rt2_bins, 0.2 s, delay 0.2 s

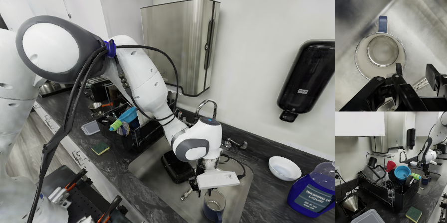R 415 -417 -5, -13 -10 -99, -60 80 0, 40. Camera 67 -469 605, 72 46 -52, 53 -85 -3

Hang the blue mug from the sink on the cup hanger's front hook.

0 126 126 116 128 127 127 138
